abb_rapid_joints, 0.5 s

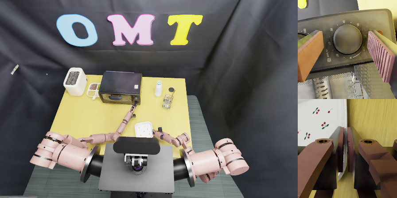R joints -106 99 67 -118 -2 62 26, 301 -81 32, 50 41 -76, 19 -91 -37, 4. L joints -96 -102 140 -46 122 52 -39, 519 81 83, 92 -38 -6, 1 18 -98, 50. Camera -145 -34 1276, 52 0 -85, 3 -100 2
T_ROB_R: MoveAbsJ [-105.8,99.3,66.6,-117.9,-1.7,61.5,26.4], vmax, fine, tool0;
T_ROB_R: g_MoveTo 3.5;
T_ROB_L: MoveAbsJ [-96.2,-102.1,139.7,-46.3,121.6,51.7,-39.3], vmax, fine, tool0;
T_ROB_L: g_MoveTo 49.6;

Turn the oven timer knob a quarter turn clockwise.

T_ROB_R: g_MoveTo 0.0;
T_ROB_L: MoveAbsJ [-97.4,-102.7,139.4,-44.7,121.2,51.1,-39.9], vmax, fine, tool0;
T_ROB_L: g_MoveTo 25.4;
